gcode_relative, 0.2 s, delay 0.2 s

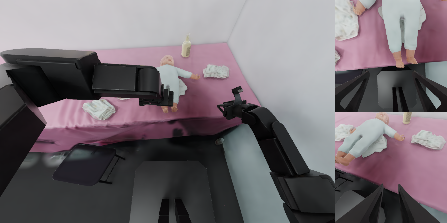R 514 -255 141, 71 30 -64, 38 -92 -1, 33. L 517 71 178, 39 -1 -92, -3 -100 0, 99. Base. Camera 220 24 598, 49 0 -87, -1 -100 0

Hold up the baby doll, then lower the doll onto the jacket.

T1 G91 G1 X0.0 Y0.0 Z0.0 A0.0 B0.0 C0.0 S33.7
T2 G91 G1 X-0.8 Y-2.3 Z0.2 A-0.1 B0.0 C-0.2 S100.0
